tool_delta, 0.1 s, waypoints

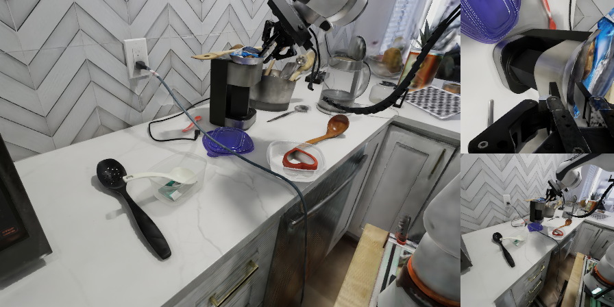R 118 182 881, -49 78 39, -60 -62 50, 22. Camera 462, 3 53 85, 100 -5 0

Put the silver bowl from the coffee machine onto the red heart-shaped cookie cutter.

R500502504499500497478
